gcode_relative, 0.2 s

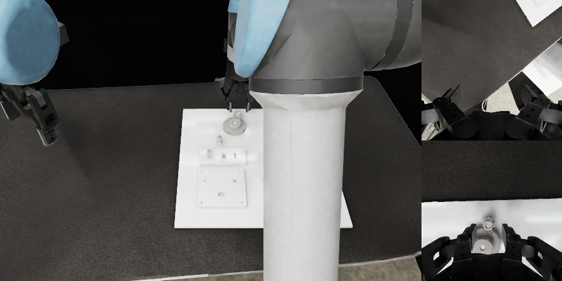R 650 -125 53, 0 0 -100, -10 -99 0, 37. L 326 254 311, 1 2 -100, -66 -75 -2, 85. Camera -117 6 717, 69 -5 -72, -7 -100 0

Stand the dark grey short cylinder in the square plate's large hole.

T1 G91 G1 X-49.1 Y-38.9 Z14.2 A0.0 B0.0 C0.4 S37.2
